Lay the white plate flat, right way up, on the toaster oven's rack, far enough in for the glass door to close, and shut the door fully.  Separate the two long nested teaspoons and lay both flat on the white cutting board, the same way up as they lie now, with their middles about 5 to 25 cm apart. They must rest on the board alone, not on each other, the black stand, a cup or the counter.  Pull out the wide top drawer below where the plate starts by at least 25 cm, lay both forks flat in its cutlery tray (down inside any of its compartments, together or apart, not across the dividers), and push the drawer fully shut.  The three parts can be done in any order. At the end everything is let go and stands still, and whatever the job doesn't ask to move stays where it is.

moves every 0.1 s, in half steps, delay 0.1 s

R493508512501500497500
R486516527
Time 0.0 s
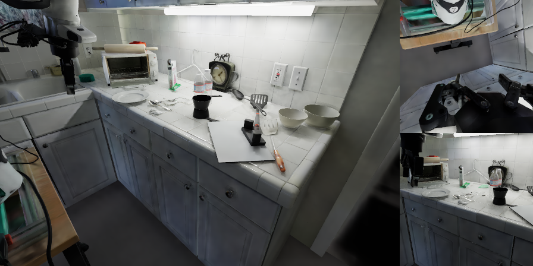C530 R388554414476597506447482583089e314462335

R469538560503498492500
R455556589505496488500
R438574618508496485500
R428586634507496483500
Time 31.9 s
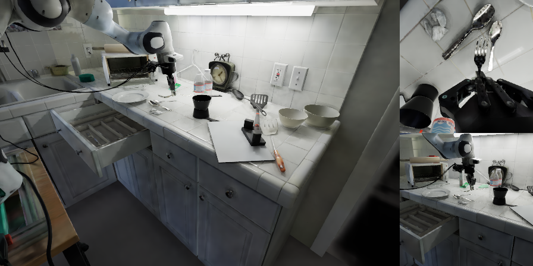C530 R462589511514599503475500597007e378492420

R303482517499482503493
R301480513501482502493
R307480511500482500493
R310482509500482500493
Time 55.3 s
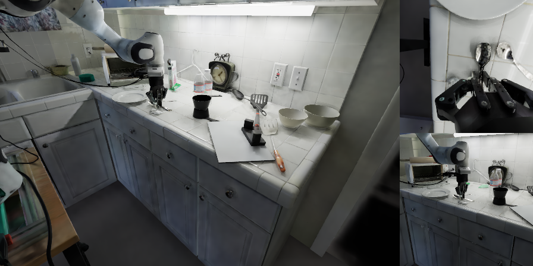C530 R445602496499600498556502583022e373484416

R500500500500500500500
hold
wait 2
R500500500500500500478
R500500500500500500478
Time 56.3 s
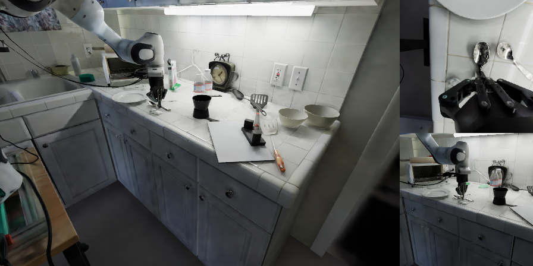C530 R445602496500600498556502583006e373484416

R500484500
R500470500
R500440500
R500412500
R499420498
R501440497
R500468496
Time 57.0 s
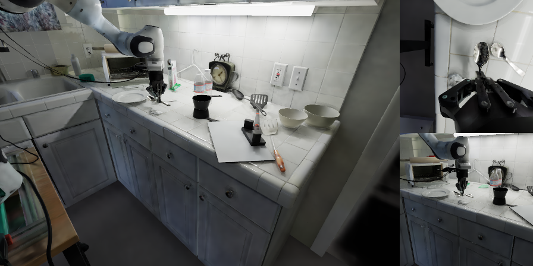C530 R445593497499600499556501583006e372482414

R502486495
R502494495
R502494495
R502494495
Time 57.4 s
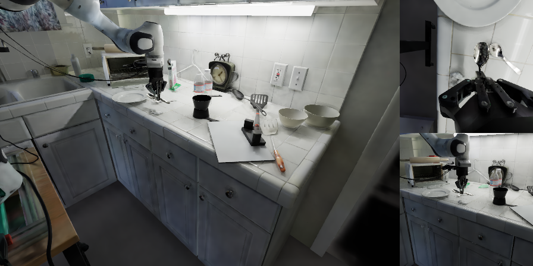C530 R445592496498600499556501583006e372480414

R503494496
R501494497
R502496499
R500496500
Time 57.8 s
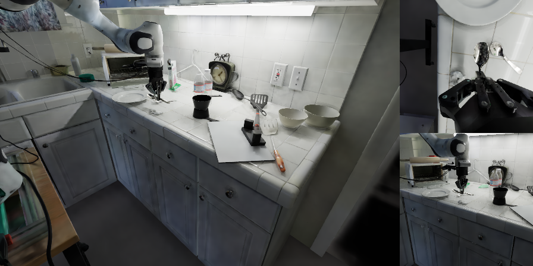C530 R445592496500600498556502583006e372480414

hold
hold
hold
hold
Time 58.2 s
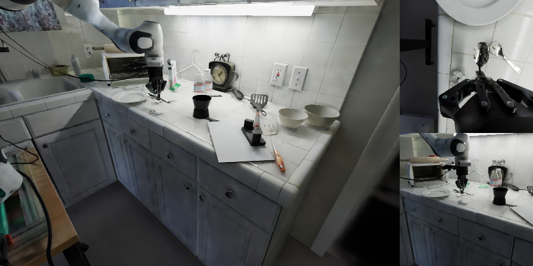C530 R445591496500600498556502583006e371480414

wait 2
R503490487500490500493
R506478477500480500493
R512454452500460500493
R515436430501442502493
R519420408502426504493
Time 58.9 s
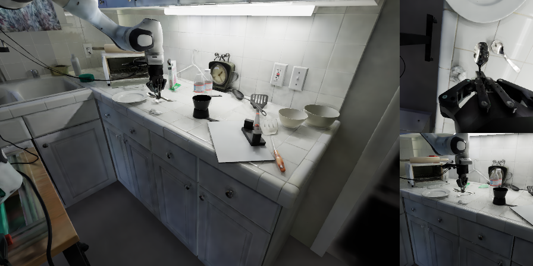C530 R447588493501600497548502588006e371478412

R518412397502418504493
R522416395502414504493
R524424399504412503493
R534440405504410504493
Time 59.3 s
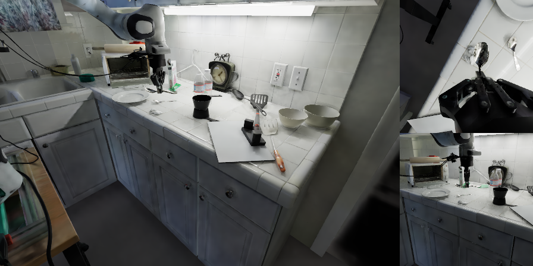C530 R453575480502600497513503599006e370471402

R543450410502408504493
R558464414502408504493
R568474420501408502493
R582486426503410501493
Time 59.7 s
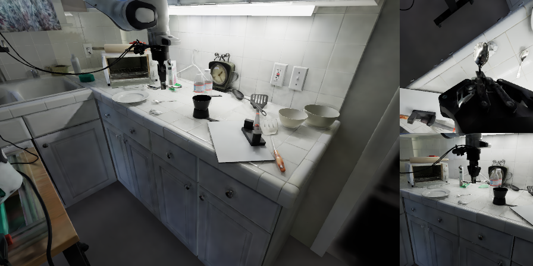C530 R460566466502600498471503596006e370467394

R593494430503410501493
R607498436503408501493
R616502441503408501493
R623508446501408502493
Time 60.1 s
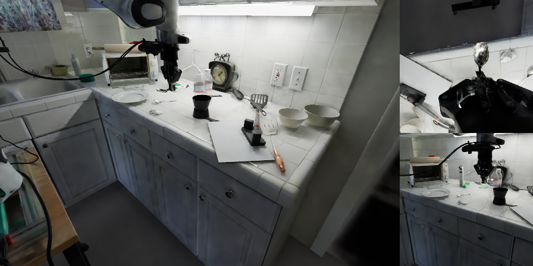C530 R473564452502600498433503575006e374467391

R627512451501410502493
R629516454504410503493
R630516456504410503493
R625522459504410504493
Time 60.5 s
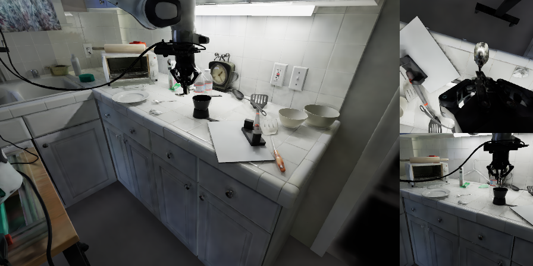C530 R489563441503600497408503540006e382471390

R619528461506410504493
R622554458506428504493
R625580452508448503493
R615606452508468503493
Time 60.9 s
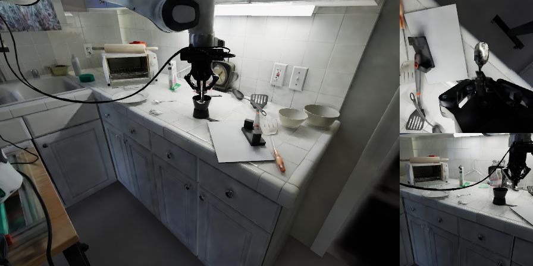C530 R504566430502600497400502503006e393479389

R603622456508480503493
R582620473509488500493
R568610489510490497493
R552596506512492496493
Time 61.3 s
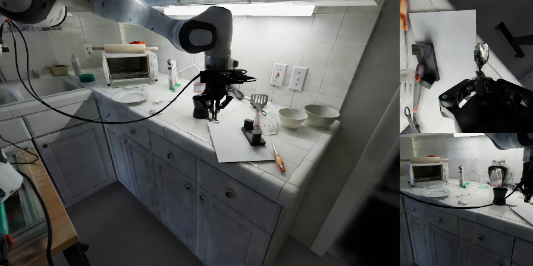C530 R516582420500600496400499495006e403491388

R539586516512492496493
R530566521512494496493
R525552519512494496493
R524534517512494496493
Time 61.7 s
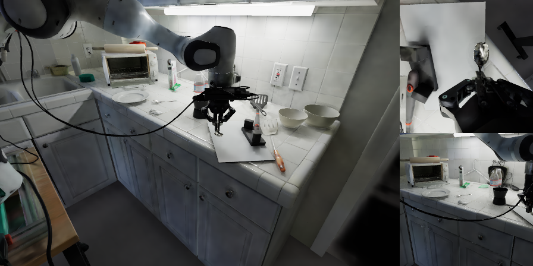C530 R518593419499600496400499494006e407497388

R523522515511494495493
R523514515511494495493
R522512514510494497493
R520512513510494497493
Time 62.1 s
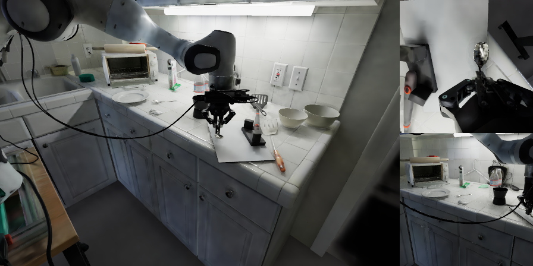C530 R519595420500600497400500494006e407498388

R520512513510494497493
R516514510508496498493
R512512507505498497493
R507506505
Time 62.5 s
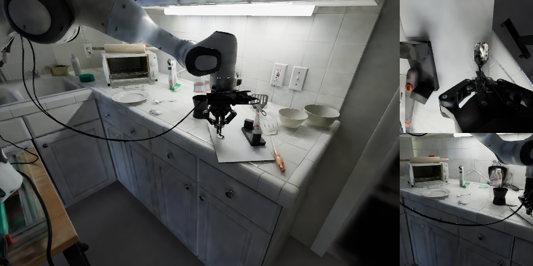C530 R521597421501600500400501492006e408500388

R504502504
R499496503
R498496501
R497496499
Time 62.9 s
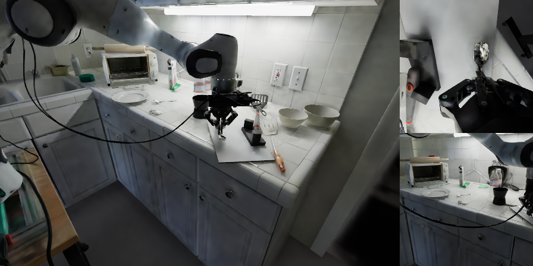C530 R522597422502600501400502492006e409501388

R496498497
R496498497
R496498497
R496498497
R496498497
R496498497
R496498497
R496498497
R496498497
R496498497
R496498497
R496498497
R496502497
R495508498
R495512498
R497514499
R500514500
R501516502
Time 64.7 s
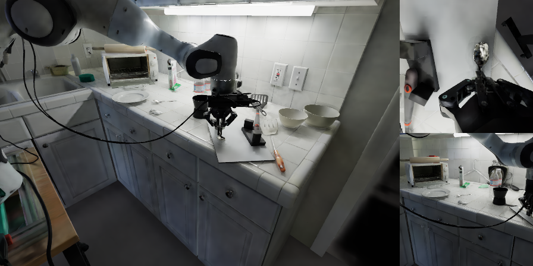C530 R521598421501600501400501492006e409501388

R503518501
R504520503
R505522502
R506522504
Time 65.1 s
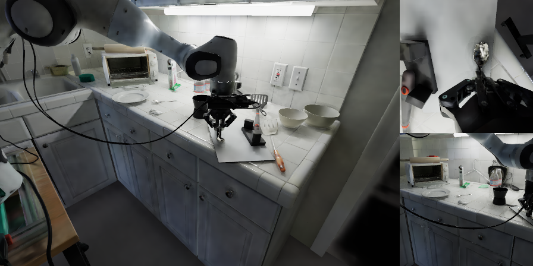C530 R520599421500600501400501492006e409501388

R506524504
R509524505
R509528505
R500500500500500500493
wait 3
R500500500500500500514
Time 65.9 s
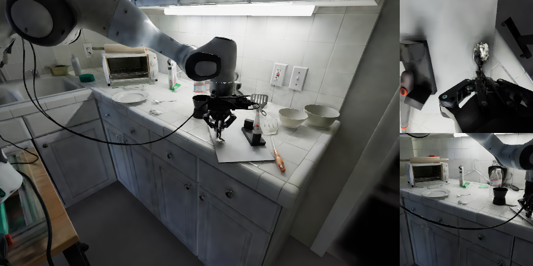C530 R520600421501600501400501492006e409501388

R500500500500500500513
R500500500500500500512
hold
hold
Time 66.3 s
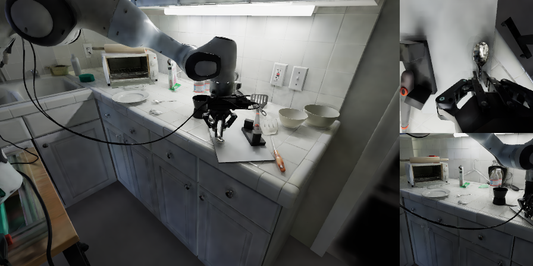C530 R520600421501600501400501492020e409501388

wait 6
R500490500
R500480500
R500480500
R499484498
R496490497
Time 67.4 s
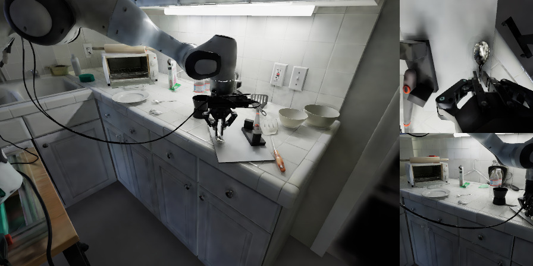C530 R521598421501600501400501492019e408500387

R496496497
R496498497
R495498498
R496498497
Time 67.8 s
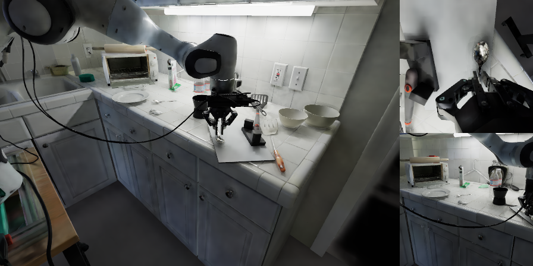C530 R521597421501600501400501492019e408500387

hold
hold
R500496500
hold
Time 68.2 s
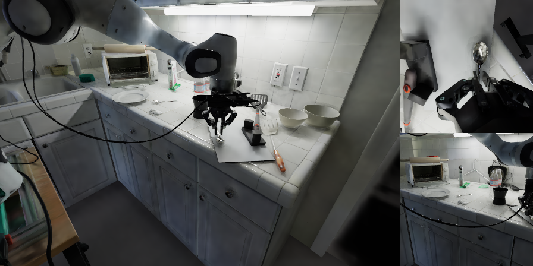C530 R520597421500600501400501492019e408499387

hold
hold
hold
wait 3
R502502499500500500480
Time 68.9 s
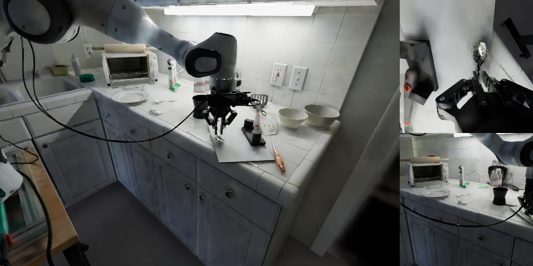C530 R520597421501600501400501492019e408499387

R502502499500500500480
R502502499500500500485
R502502499500500500494
R501502502500500500495
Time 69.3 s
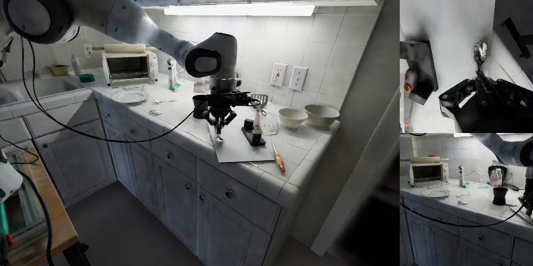C530 R520597421500600501400501492005e408499387

R501502502500500500495
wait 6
R502500499
hold
R502484499
R502468499
R502462499
R502458499
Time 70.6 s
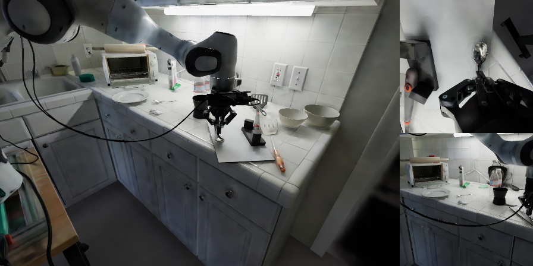C530 R520596421500600501400500491005e408499387

R500466500
R497476499
R497486499
R497490499
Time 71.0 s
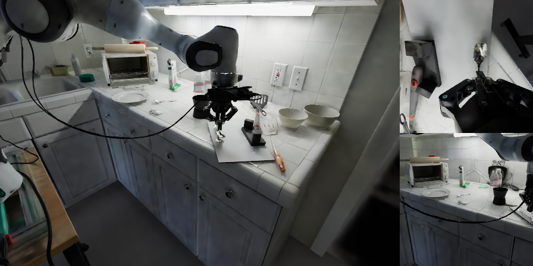C530 R521592421501600501400501491005e408498387

R497492499
R497492499
R497492499
R497492499
R497494499
R497498499
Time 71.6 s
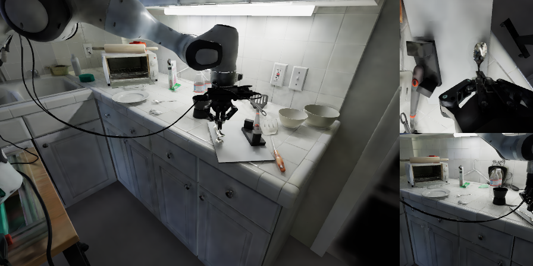C530 R521591421501600501400501492005e408498387

hold
R497502499
R497502499
R497502499
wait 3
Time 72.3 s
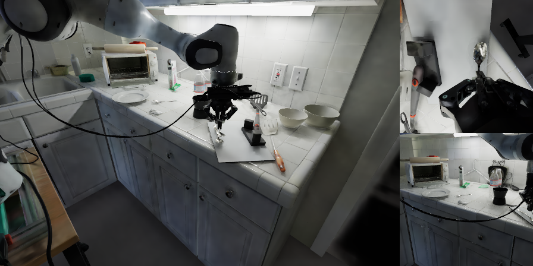C530 R520591421500600501400500492005e408498387

hold
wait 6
R520502481500500496495
R540500463501500493495
R563500438502500490495
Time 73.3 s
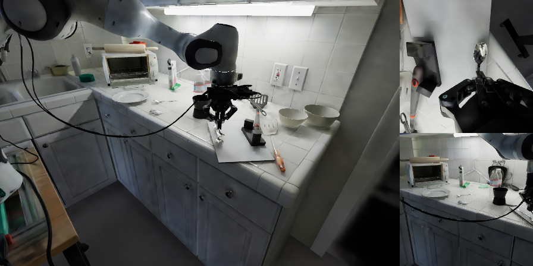C530 R521591420501600500400501492005e408498386

R584500421503500487495
R584508427505496487495
R583520441505494487495
R565538468504492489495
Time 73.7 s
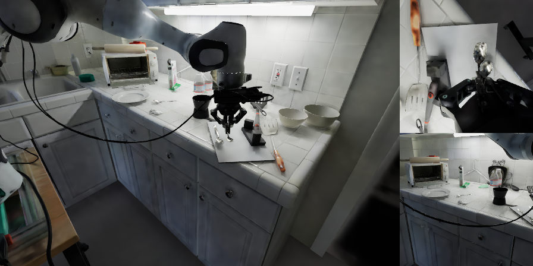C530 R529589406506600501400506495005e410499382

R549548491503492492495
R537550506502492495495
R530548512503492496495
R528534511503492496495
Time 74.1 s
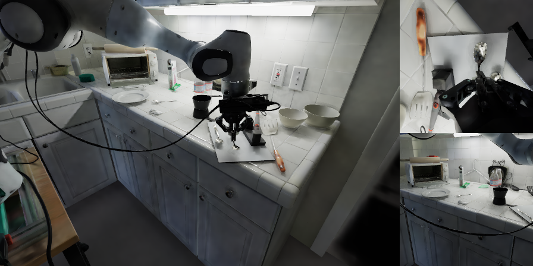C530 R532595404507600501400507495005e412503380

R526520507503494496495
R525512506502494495495
R523508506503494496495
R521508505503494496495
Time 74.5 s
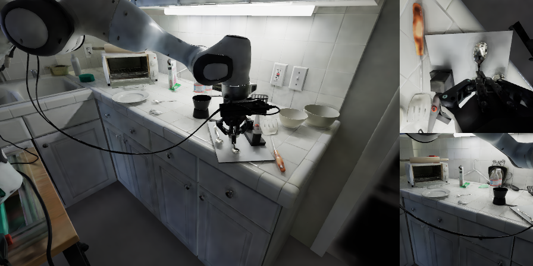C530 R533597404508600502400508495005e413505380

R521508505501494497495
R518508505501494497495
R516506505
R511502504
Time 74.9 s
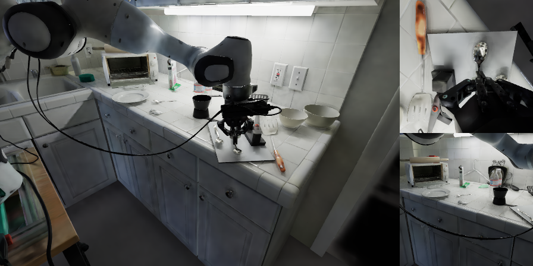C530 R535598405509600502401509492005e413507381

R504500504
hold
R496500502
R496500500
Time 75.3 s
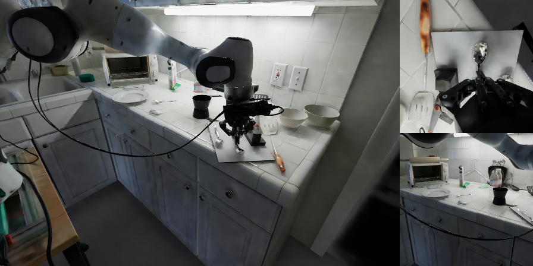C530 R536598405510600502401510491005e414508381

R495500498
R495500498
R495500498
R495500498
R495500498
R495500498
R495500498
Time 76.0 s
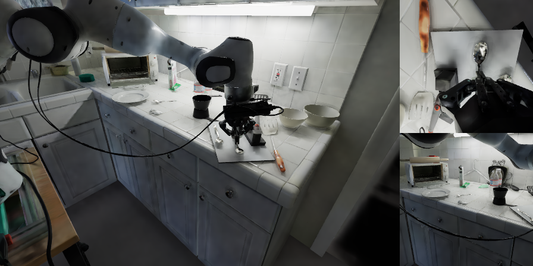C530 R536598405509600502401509492005e414508381

R496500497
R496500497
R496500497
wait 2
R497500499500500500523
R497500499500500500523
R498498501500500500521
R499496503502500499510
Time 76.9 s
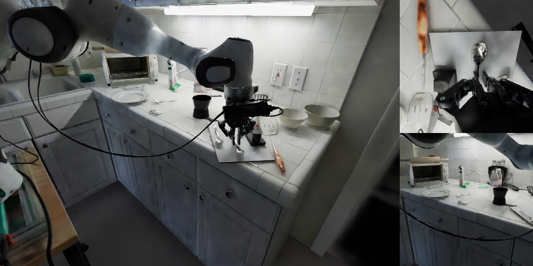C530 R535598405508600502401508492027e414508381

R502494504
R502494504
R501494502
R501494502
R501496502
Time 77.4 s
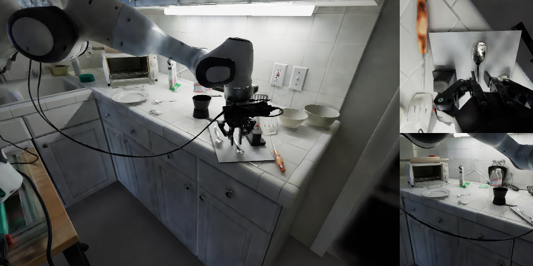C530 R535598405508600502401509492027e414508381

hold
hold
hold
R501476502504506503500
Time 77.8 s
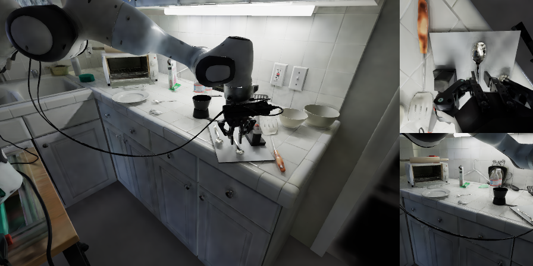C530 R535598405508600502401509492027e414507380

R501450502508512507500
R476408510516528519500
R454374516523542529500
R411390533528548533500
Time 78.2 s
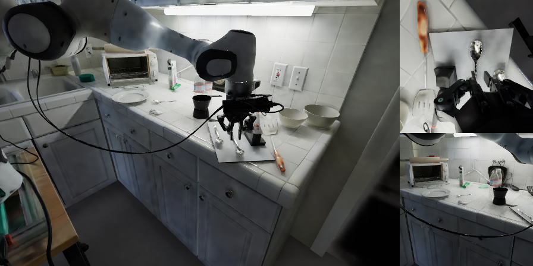C530 R533591406504600507400504498027e413506380

R422424527520538526500
R385458539521540530500
R349486547521544534500
R316498557523548538500
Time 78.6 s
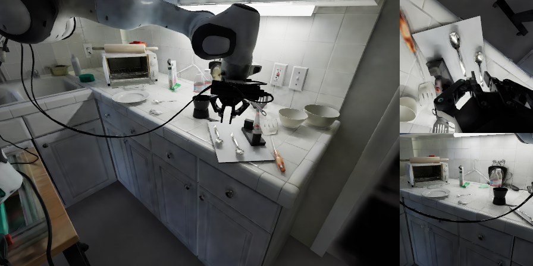C530 R522578412494598520402491516027e409496377

R300498561525550537500
R291494561524552535500
R289496564522552536500
R289502564522552536500
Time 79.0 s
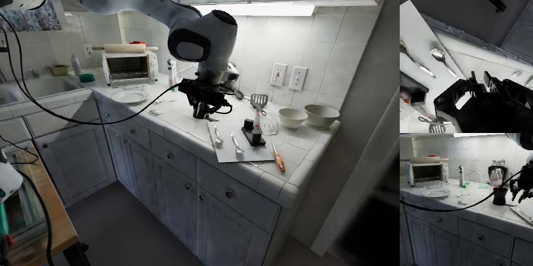C530 R494578425481590539413467535027e396478375

R299506572522552536500
R311506578521552534500
R322508586521552534500
R330508593521552534500
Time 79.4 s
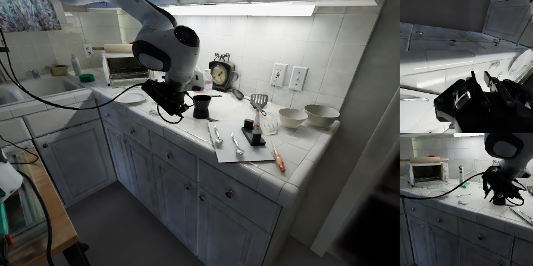C530 R468580436477581554428448546027e383467374

R338510600521552534500
R343510602519550533500
R349510606519550533500
R353508608521548534500
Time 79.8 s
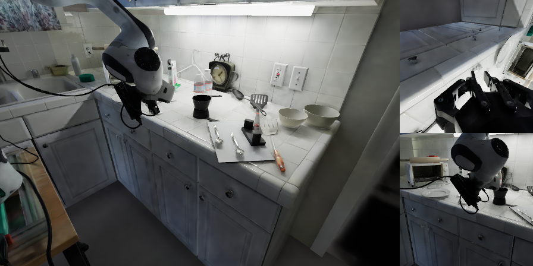C530 R439584454479567572455429553027e371461375

R355506609523548533500
R358504610524546531500
R366506613526544530500
R373508618526544530500
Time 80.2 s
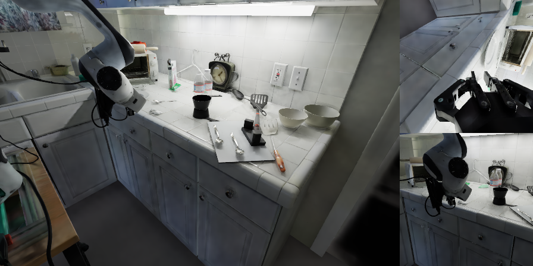C530 R418588468487555582479417552027e364459378

R409514623520530522500
R440524628513518513500
R480528622510508506500
R507532619508504503500
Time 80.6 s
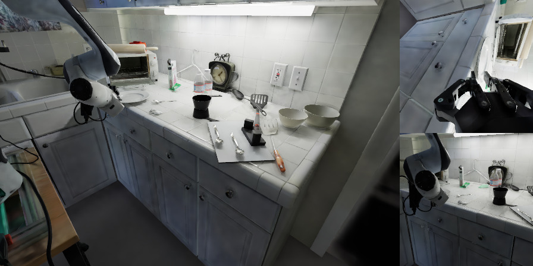C530 R400591482495548588497412548027e362460383

R524530608505502502500
R530526601e572548551
R527520596e565546546
R525516595
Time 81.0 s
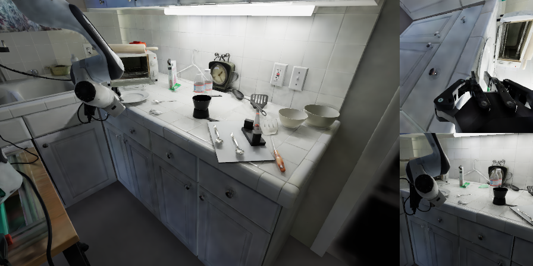C530 R398596491495548588498412548027e367463389

R526510585507500501500
R527506578507502501500
R527502565507502501500
R525498555507502501500
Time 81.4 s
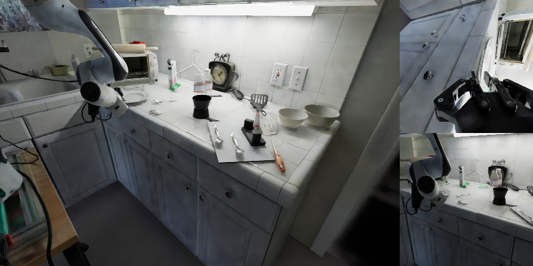C530 R398598498495548588498412548027e371466393

R521494548506500499500
R521492543
R522492545506502499500
R522490545507502501500
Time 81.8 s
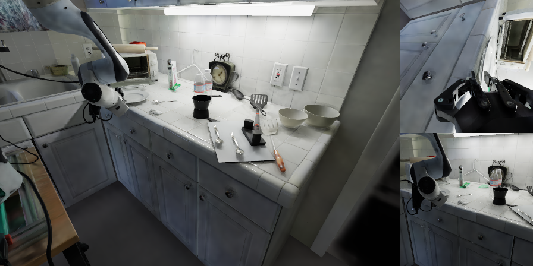C530 R399599499495548588497412548027e372467394

R522490545507502501500
R523490542507502501500
R500500500500500500500
R500500500
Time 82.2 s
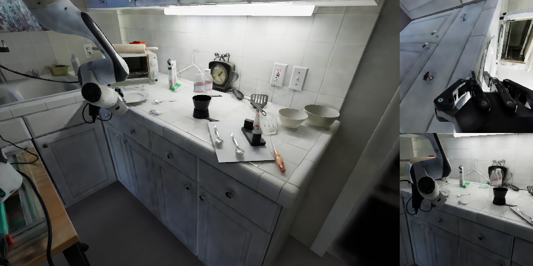C530 R398600498495548587498413548027e373467394

R501494493
R501492493
R501492493
R501484493504500500500
R501476493506500499500
R503472492509500500500
R507470496509500500500
R513466503509500500500
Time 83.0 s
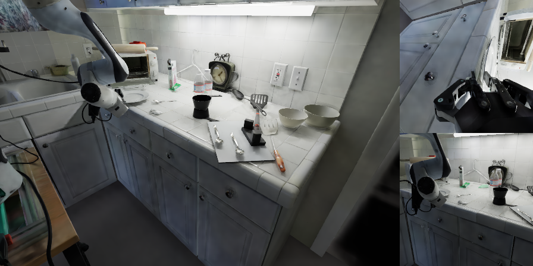C530 R398600498495548587498413548028e372467394

R519468511509500500500
R522470518509500500500
R519470520509498500500
R520472526509498500500
